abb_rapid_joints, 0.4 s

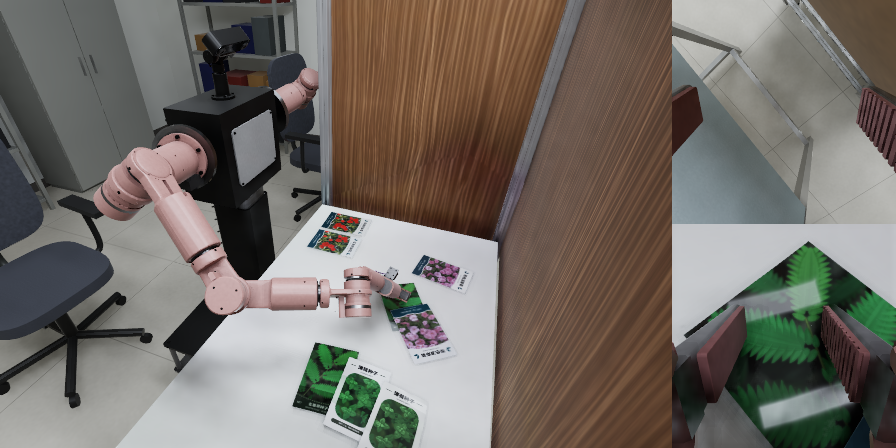R joints -46 68 58 -56 82 60 -60, 533 -112 20, 20 67 -72, 96 -29 0, 45. L joints -142 -36 87 -131 -94 135 -26, 358 502 325, 30 -2 -95, -66 -73 -19, 81. Camera 620 -878 775, -28 78 -56, 94 34 0
T_ROB_R: MoveAbsJ [-46.1,67.9,58.5,-56.2,81.9,59.8,-60.4], vmax, fine, tool0;
T_ROB_R: g_MoveTo 45.3;
T_ROB_L: MoveAbsJ [-141.8,-36.4,87.1,-130.5,-93.8,134.9,-26.0], vmax, fine, tool0;
T_ROB_L: g_MoveTo 81.4;

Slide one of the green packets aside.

T_ROB_R: MoveAbsJ [-45.9,67.5,60.9,-53.8,82.8,63.8,-65.5], vmax, fine, tool0;
T_ROB_R: g_MoveTo 44.2;
